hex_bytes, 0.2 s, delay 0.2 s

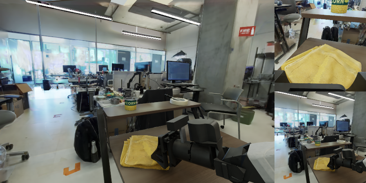R 87 311 403, -65 28 71, 74 0 67, 44. Camera 342, 1 18 98, 100 -3 0

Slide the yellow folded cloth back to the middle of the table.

8058038007FB80E80268B
